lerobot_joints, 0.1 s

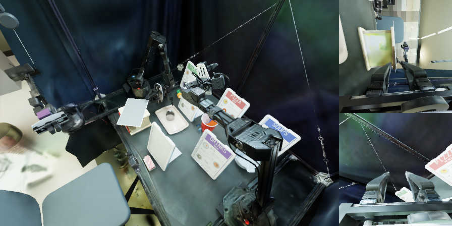R joints -3 23 -15 87 -82 -19, 234 32 366, 99 11 4, 9 -47 -88, 46. L joints 50 23 58 -54 95 82, -48 287 114, -98 -22 0, 1 0 100, 28. Camera -306 -332 772, 37 53 -77, 82 -58 0
{"right_j1.pos": -3.4, "right_j2.pos": 22.6, "right_j3.pos": -14.9, "right_j4.pos": 86.7, "right_j5.pos": -82.4, "right_j6.pos": -19.2, "right_grip.pos": 75, "left_j1.pos": 50.1, "left_j2.pos": 22.8, "left_j3.pos": 57.7, "left_j4.pos": -53.7, "left_j5.pos": 95.2, "left_j6.pos": 82.0, "left_grip.pos": 46}

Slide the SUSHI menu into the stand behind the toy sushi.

{"right_j1.pos": -3.4, "right_j2.pos": 22.6, "right_j3.pos": -14.9, "right_j4.pos": 86.7, "right_j5.pos": -82.4, "right_j6.pos": -19.2, "right_grip.pos": 75, "left_j1.pos": 49.0, "left_j2.pos": 21.9, "left_j3.pos": 58.6, "left_j4.pos": -54.8, "left_j5.pos": 94.6, "left_j6.pos": 82.4, "left_grip.pos": 45}
